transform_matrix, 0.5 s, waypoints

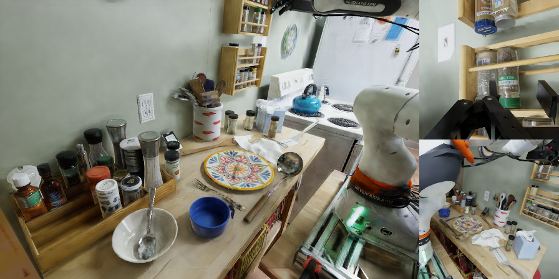R 602 -352 583, 79 -36 -49, 43 90 2, 48. Camera 19 661 460, 62 -64 -45, -70 -71 5
matrix: -0.432 0.426 0.794 0.602 0.224 0.904 -0.364 -0.352 -0.873 0.021 -0.487 0.583; gripper: 0.048

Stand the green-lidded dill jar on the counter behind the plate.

matrix: -0.423 0.405 0.811 0.614 0.189 0.914 -0.358 -0.345 -0.886 0.001 -0.463 0.593; gripper: 0.047
